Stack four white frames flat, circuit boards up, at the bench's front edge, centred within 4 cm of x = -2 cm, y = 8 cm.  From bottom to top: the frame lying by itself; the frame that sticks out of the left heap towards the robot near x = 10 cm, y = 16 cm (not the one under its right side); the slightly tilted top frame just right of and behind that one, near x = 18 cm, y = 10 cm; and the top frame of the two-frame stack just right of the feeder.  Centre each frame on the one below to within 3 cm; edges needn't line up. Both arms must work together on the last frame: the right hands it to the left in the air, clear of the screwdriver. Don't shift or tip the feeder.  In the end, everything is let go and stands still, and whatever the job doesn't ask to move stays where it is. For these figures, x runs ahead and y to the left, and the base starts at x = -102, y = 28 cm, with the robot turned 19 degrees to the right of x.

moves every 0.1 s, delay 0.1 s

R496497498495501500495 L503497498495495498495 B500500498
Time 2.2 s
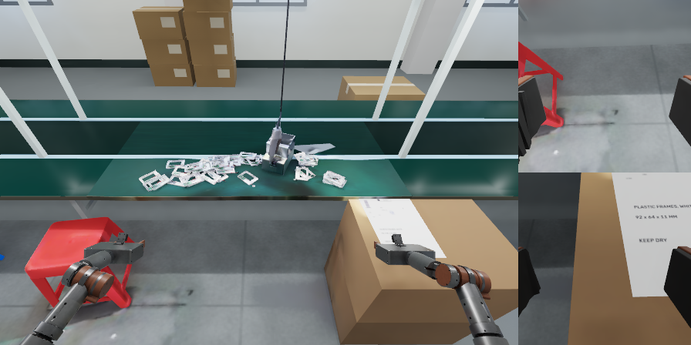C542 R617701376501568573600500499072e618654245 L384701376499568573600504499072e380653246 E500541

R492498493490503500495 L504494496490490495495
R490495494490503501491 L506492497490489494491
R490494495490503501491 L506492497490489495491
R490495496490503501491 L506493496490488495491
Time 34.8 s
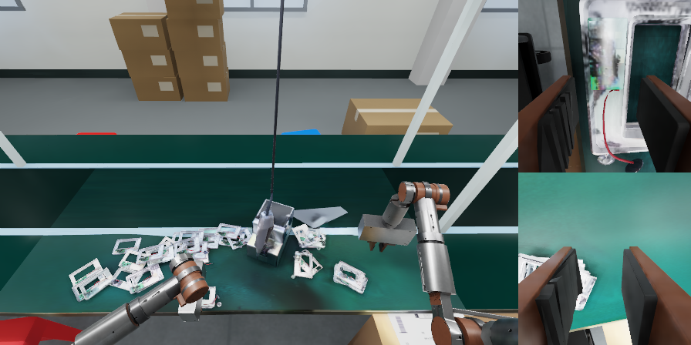C541 R601689367508599507598494481023e598643289 L452715333497600508501492600035e400651273 E500541

hold
hold
hold
L500493500
L500487499
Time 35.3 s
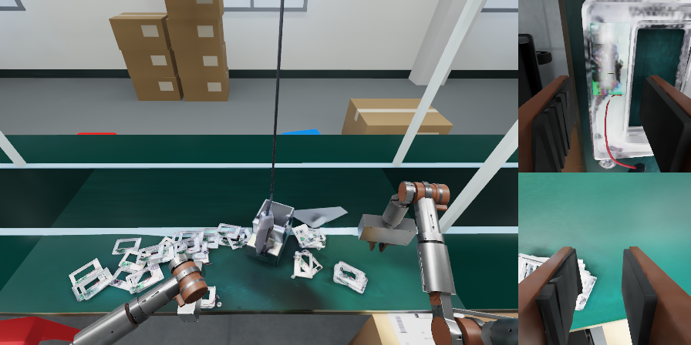C541 R601689367508599507598494481023e598643289 L451715333497600507501493600036e399651273 E500541

L501492500
L501493500501500500535
L501489499500500500535
L501489499500500500515
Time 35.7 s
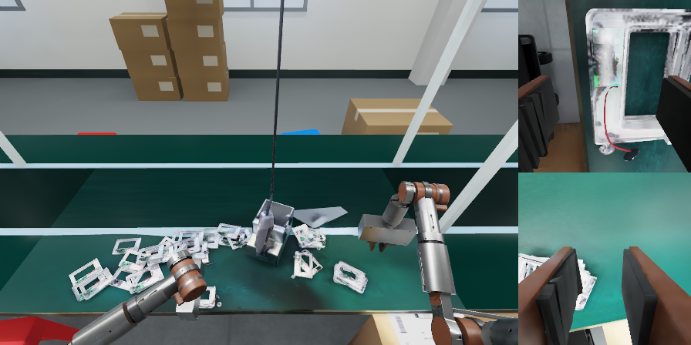C541 R601689367508599507598494481023e598643289 L451711332496600508501492600063e399651274 E500541

L501489500
L500488499
L500488499
L501493500
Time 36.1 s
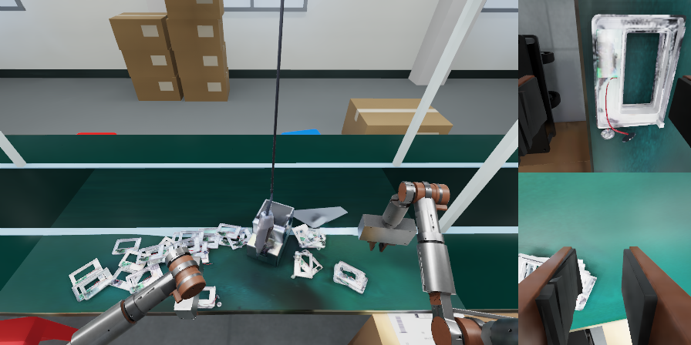C541 R601689367508599507598494481023e598643289 L451706332496600508501492600071e400651274 E500541

L501498501
hold
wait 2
L498501507e499498504
L491505525500497500500e497494516
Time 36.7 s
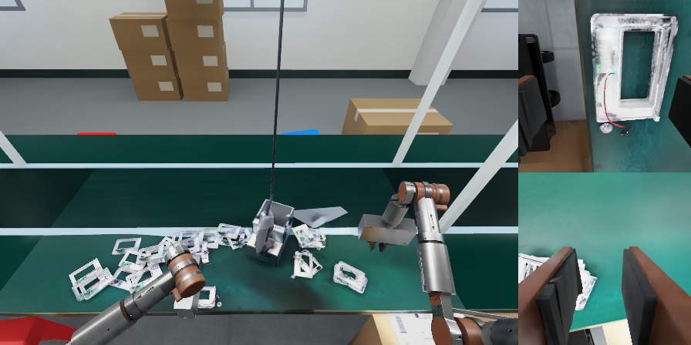C541 R601689367508599507598494481023e598643289 L452705332497600508501492600071e400650276 E500541

L483507548501494500500e495489531
L474506566502492500500e493483542
L469502575502490499500e492477547
L467497576502488497500e492474547
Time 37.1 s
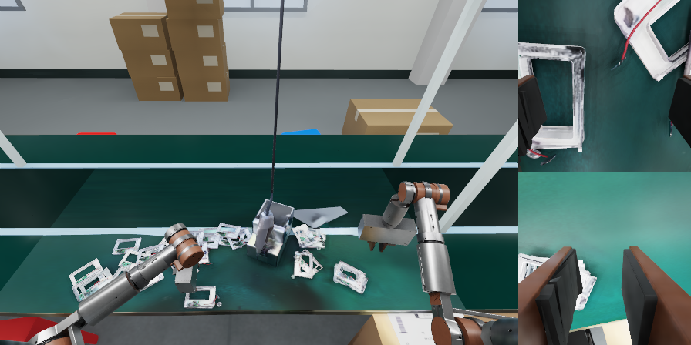C541 R601689367508599507598494481023e598643289 L444708354497600509492491599071e398645288 E500541

L468492569502488496500e493474541
L475489554502490496500e495478532
L483492533501493497500e496485520
L493496513e498494508
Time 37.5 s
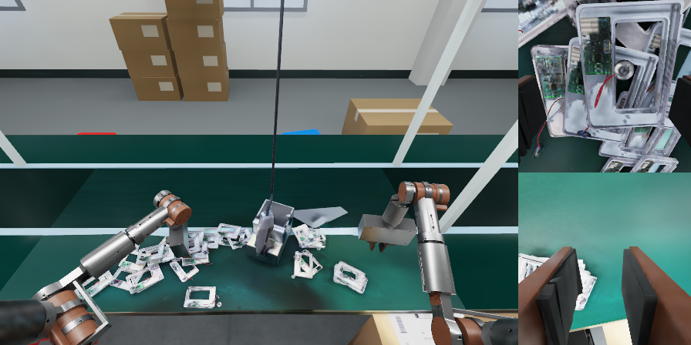C541 R601689367508599507598494481023e598643289 L433705380501599511476489596071e396636304 E500541

L498498503
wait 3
L500502499
L500503499
L500503500
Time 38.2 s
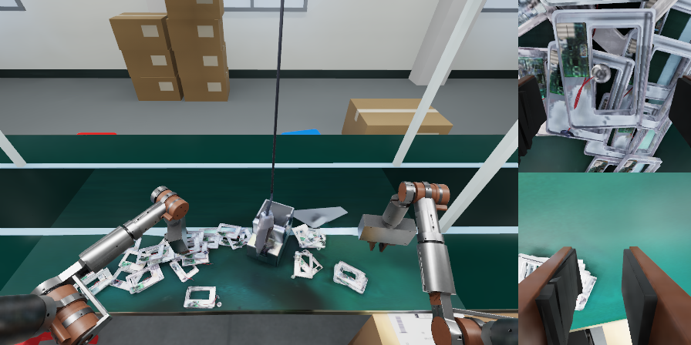C541 R601689367508599507598494481023e598643289 L432705383502599512474489596071e395635305 E500541

L500503500500499499500
L501502500
L500502499
L500502499
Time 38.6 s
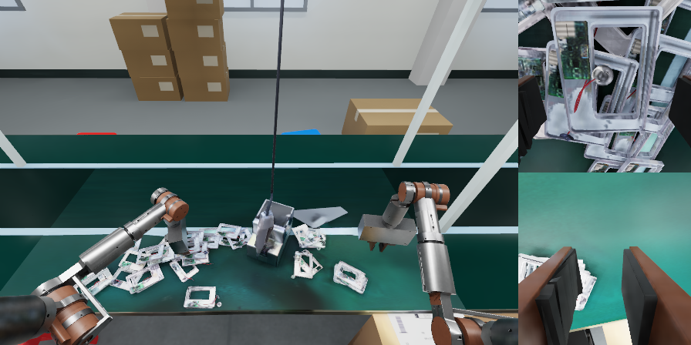C541 R601689367508599507598494481023e598643289 L432706382502599512474489596071e395635305 E500541

L500502500
hold
L500501501
L500502501
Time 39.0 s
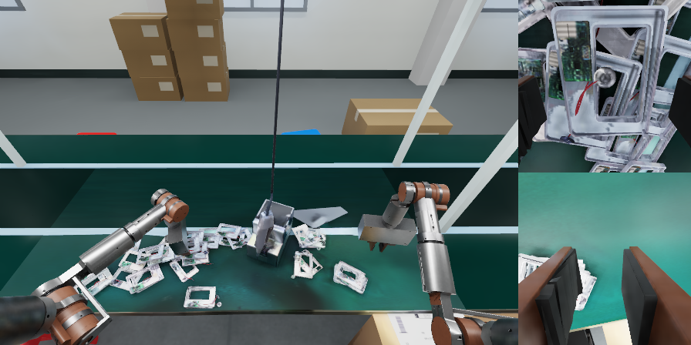C541 R601689367508599507598494481023e598643289 L432707382502599511473490596071e395635305 E500541

L500502500
L500502500
L500502500
L500502500
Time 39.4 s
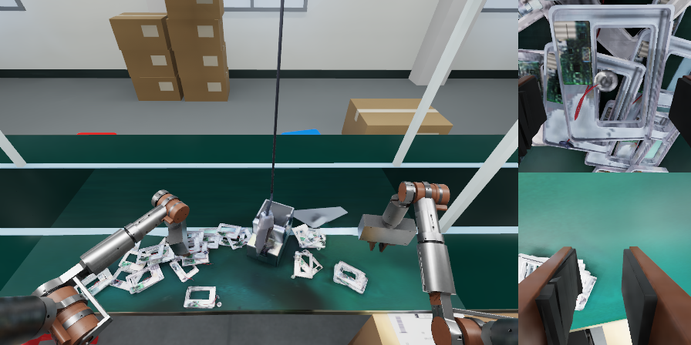C541 R601689367508599507598494481023e597643289 L432709382502599511473490596071e395635305 E500541

L500501501
hold
hold
hold
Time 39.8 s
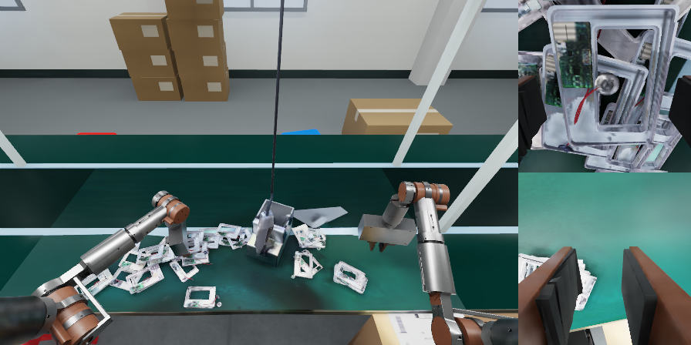C541 R601689367508599507598494481023e597643289 L432709382502599511473490596071e395635305 E500541

hold
L500501501
L501502502
L501503502
L500504501
L500503500
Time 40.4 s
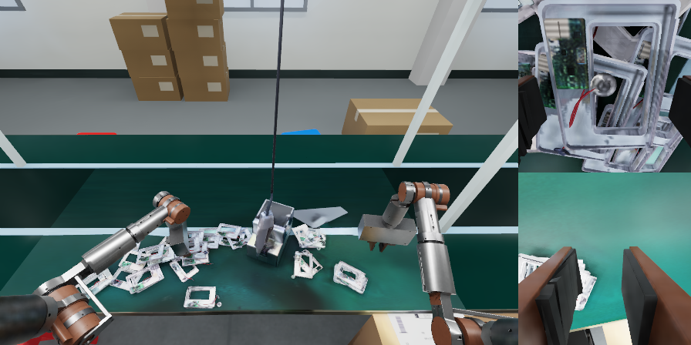C541 R601689367508599507598494481023e598643289 L432711383502599511473490596071e396635305 E500541

L500502500
L500501500499500500495
L500500500499500500495
L500499501500501500491
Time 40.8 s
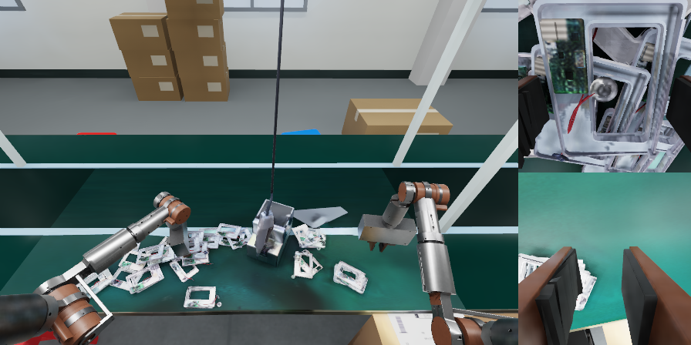C541 R601689367508599507598494481023e597643289 L432712383502599511473490596067e396635306 E500541

L500499500500501500491
L500500500500500500491
L500500500500500500495
L500499500500500500495
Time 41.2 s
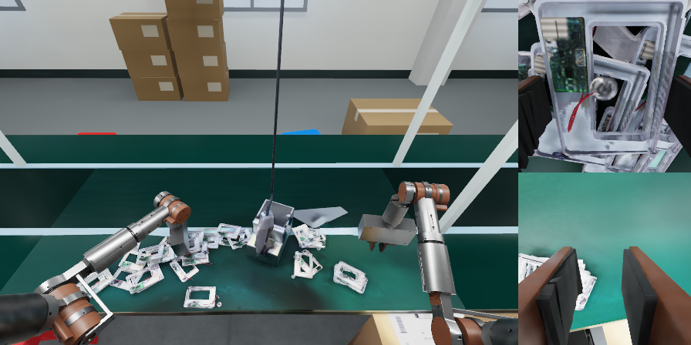C541 R601689367508599507598494481023e597643289 L432712383502599511474490596065e396634306 E500541

L502495499500500500495
L503490499500500500506
L503490498
L502491497
